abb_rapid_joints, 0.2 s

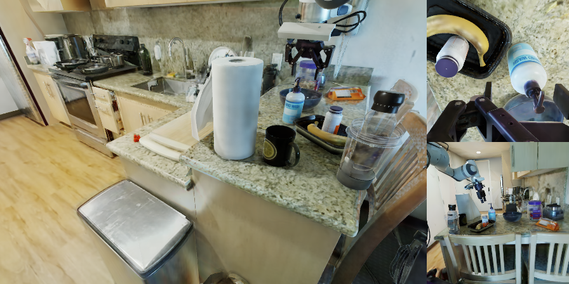R joints -4 11 2 -92 -14 109 79, 646 -76 207, 8 -22 -97, 98 21 3, 72. Camera 266 594 381, 69 -51 -52, -60 -80 -2
MoveAbsJ [-4.1,11.4,2.2,-92.5,-13.6,108.9,78.7], vmax, fine, tool0;
g_MoveTo 72.3;

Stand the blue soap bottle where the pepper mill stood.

MoveAbsJ [-5.7,18.1,1.3,-81.3,-11.6,103.6,75.1], vmax, fine, tool0;
g_MoveTo 71.9;
